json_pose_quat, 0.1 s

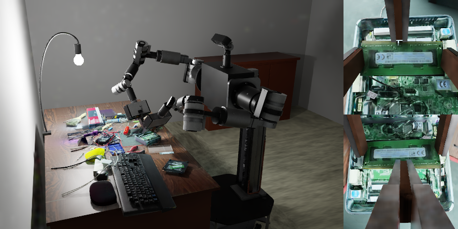R 473 -82 72, -20 53 -82, 93 36 0, 0. L 459 -54 68, 26 -59 -77, -93 -36 -5, 63. Camera 947 1676 824, -32 -88 -34, -94 34 0
{"right": {"position": [0.473, -0.082, 0.072], "rotation": [0.247, -0.538, -0.788, -0.171], "gripper": 0.000}, "left": {"position": [0.459, -0.054, 0.068], "rotation": [0.175, 0.770, -0.540, 0.293], "gripper": 0.063}}

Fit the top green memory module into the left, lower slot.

{"right": {"position": [0.471, -0.081, 0.071], "rotation": [0.247, -0.540, -0.787, -0.170]}, "left": {"gripper": 0.059}}
